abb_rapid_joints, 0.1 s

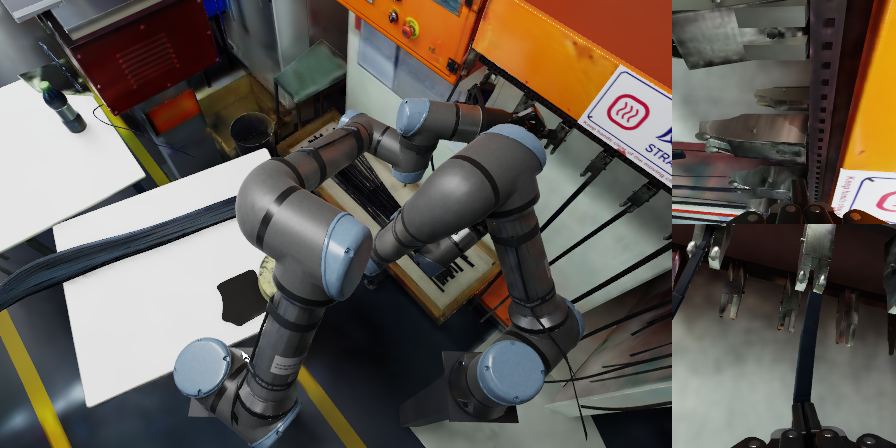R joints -49 -131 -123 -185 24 -113, 451 -421 311, 53 -74 40, -84 -51 17, 6. L joints -123 -124 -81 11 32 -78, 445 -402 518, -2 -99 -13, 0 -13 99, 0. Camera -137 39 1172, 48 1 -88, 2 -100 0
T_ROB_R: MoveAbsJ [-49.3,-130.8,-122.7,-185.5,24.2,-113.2], vmax, fine, tool0;
T_ROB_R: g_MoveTo 5.5;
T_ROB_L: MoveAbsJ [-122.7,-124.4,-81.4,11.0,32.4,-77.6], vmax, fine, tool0;
T_ROB_L: g_MoveTo 0.0;

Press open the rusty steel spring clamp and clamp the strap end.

T_ROB_R: MoveAbsJ [-50.1,-131.8,-122.8,-187.6,24.9,-111.0], vmax, fine, tool0;
T_ROB_R: g_MoveTo 0.0;
T_ROB_L: MoveAbsJ [-123.1,-126.1,-79.0,10.2,32.8,-77.7], vmax, fine, tool0;
